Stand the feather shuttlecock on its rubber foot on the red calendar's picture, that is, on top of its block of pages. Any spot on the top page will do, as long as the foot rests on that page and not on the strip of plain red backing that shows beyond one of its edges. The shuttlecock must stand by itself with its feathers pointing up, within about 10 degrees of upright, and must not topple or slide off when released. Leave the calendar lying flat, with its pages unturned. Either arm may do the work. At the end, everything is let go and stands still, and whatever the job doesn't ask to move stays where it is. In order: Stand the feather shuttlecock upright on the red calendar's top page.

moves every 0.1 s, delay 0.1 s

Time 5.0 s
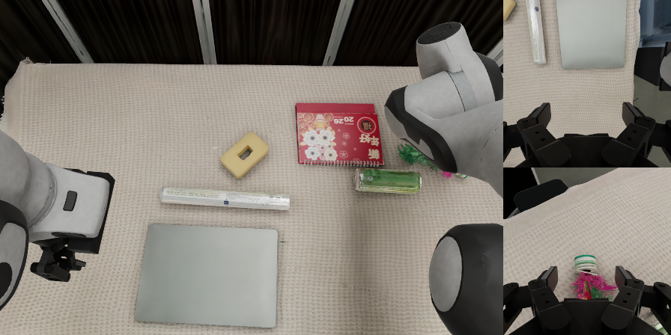C569 R624696333550579466445499417069e570586252 L438641277497600499491499400085e432557159

R502501501
hold
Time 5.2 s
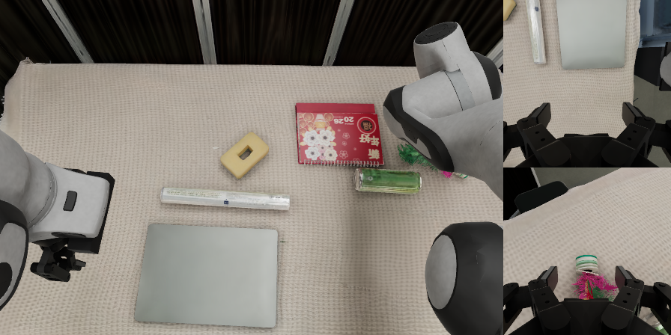C569 R624696333551579466445500417069e569586252 L438641277497600499491499400085e432557159

hold
hold
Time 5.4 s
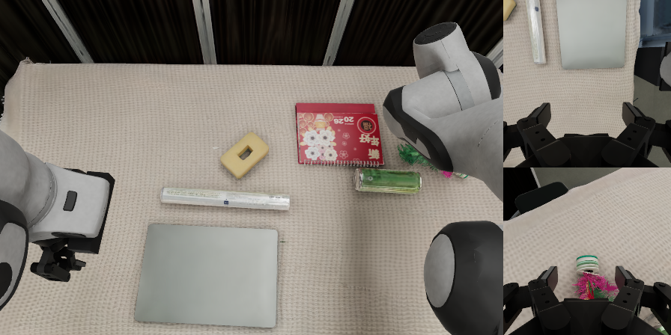C569 R625696333551578465444500417069e569587253 L438641277497600499491499400085e432557159

hold
hold
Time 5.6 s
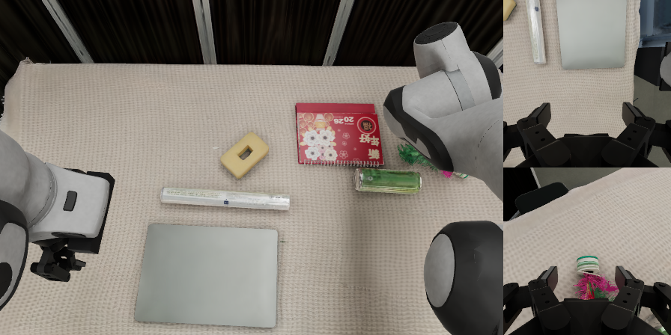C569 R625696333552578465444500417069e569587253 L438641277497600499491499400085e432557159

hold
R501510497500497500500
R503520495500495500500
R506529493500495500500
R507534492501496501500
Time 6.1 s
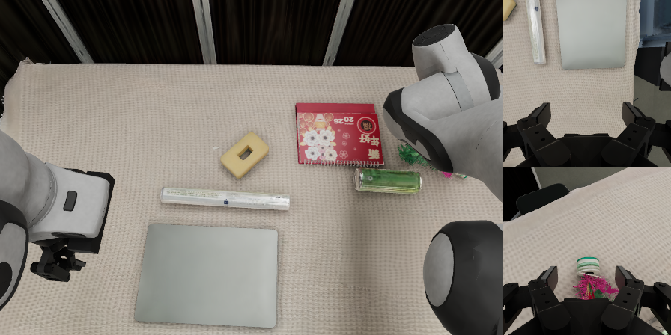C569 R626697333553578465446500416069e570587253 L438641277497600499491499400085e432557159

R508532493502497501500
R507526494502498502500
